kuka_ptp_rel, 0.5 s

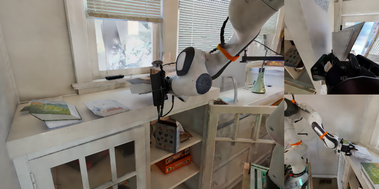R joints -27 -17 13 -148 -150 149 -109, 550 -168 85, 85 -48 -21, 18 -11 98, 51. Camera 127 547 277, 55 -79 -27, -82 -57 -3

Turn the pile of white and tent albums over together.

PTP_REL {A1 -0.04, A2 5.05, A3 -1.44, A4 2.47, A5 -8.38, A6 1.02, A7 5.08}
GRIP(65.3)
